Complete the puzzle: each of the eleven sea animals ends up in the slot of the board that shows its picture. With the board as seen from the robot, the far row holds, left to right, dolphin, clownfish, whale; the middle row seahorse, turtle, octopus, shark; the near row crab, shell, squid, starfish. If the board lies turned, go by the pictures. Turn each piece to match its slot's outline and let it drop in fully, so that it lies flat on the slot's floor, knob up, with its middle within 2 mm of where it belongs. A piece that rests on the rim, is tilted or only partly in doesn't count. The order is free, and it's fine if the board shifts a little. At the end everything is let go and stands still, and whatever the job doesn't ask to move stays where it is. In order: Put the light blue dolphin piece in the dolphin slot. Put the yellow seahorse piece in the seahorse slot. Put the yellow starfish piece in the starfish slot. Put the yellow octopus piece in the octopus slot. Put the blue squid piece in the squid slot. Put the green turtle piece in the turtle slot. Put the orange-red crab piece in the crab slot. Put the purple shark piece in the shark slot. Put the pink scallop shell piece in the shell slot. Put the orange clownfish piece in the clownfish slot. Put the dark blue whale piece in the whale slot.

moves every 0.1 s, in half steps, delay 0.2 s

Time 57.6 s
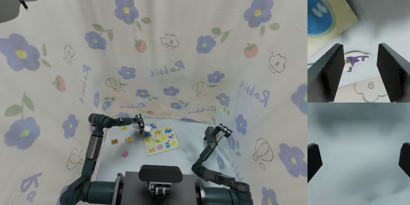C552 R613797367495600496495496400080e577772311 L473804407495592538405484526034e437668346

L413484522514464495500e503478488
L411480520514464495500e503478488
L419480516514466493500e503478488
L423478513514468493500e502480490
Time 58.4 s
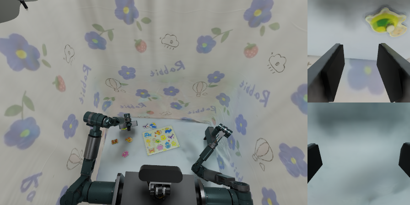C552 R613797367495600496495496400080e577772311 L438797415479585549404493472034e439660341

L458486500506482494500e502490494
L466488500506486496500e502490494
L476490501506490498500e500494496
L488494501502494498500e500496498
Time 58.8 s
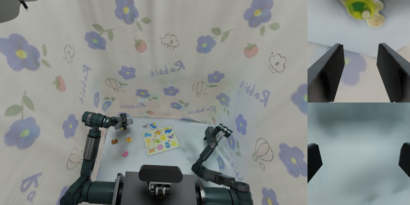C552 R613797367495600496495496400080e577772311 L428794416475582551410499457034e439658340

L496498500e500498498
hold
hold
hold
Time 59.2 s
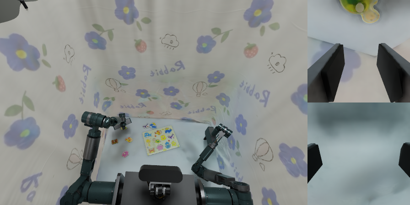C552 R613797367495600496495496400080e577772311 L425793416474582551411501454034e439657340

hold
L500510500
L500520500
L498540498
L498554498
L500554498e515546519
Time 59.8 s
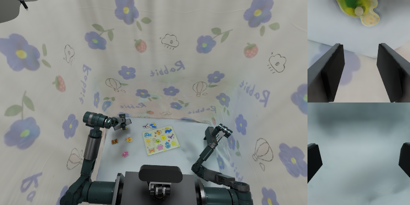C552 R613797367495600496495496400080e577772311 L425796416474582551411501454034e441659340

L500550498e507542518
L500542498
L500532498
L500518500
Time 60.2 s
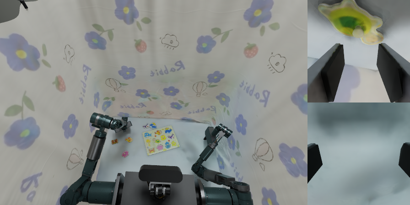C552 R613797367495600496495496400080e577772311 L425806416474582551411501454034e445668343

L500510500e480506511
L500506498500500500466e480502509
L502504498500500498466
L500500500500500500488
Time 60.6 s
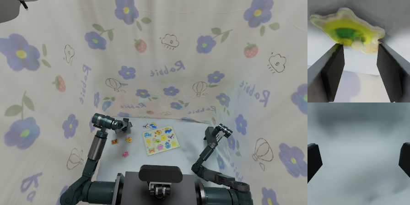C552 R613797367495600496495496400080e577772311 L425810416474582551411501454012e445671345

L500500500500500500490
L500500500500500500490
L500500500500500500490
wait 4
L500484500
L500468500
L508456498
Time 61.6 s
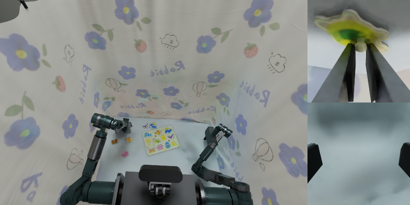C552 R613797367495600496495496400080e577772311 L425809416474582551411501454010e443670345

L518454495e458458496
L553468486502502500490e484472491
L583486474504504498490
L601496465504506498490
